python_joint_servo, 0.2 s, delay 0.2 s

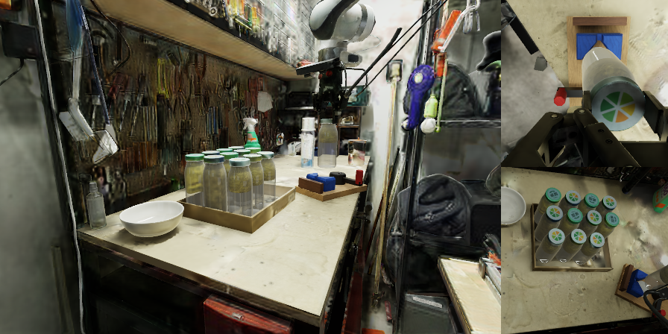R joints -6 8 -35 -100 6 108 77, 476 -375 251, 1 2 -100, 86 -51 0, 52. Camera 311 492 262, 46 -87 -19, -88 -47 -1
arm.servo_j([-0.112, 0.144, -0.605, -1.746, 0.108, 1.884, 1.345])
arm.gripper.move(0.052)

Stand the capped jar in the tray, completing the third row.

arm.servo_j([-0.078, 0.148, -0.546, -1.690, 0.081, 1.849, 1.102])
arm.gripper.move(0.012)
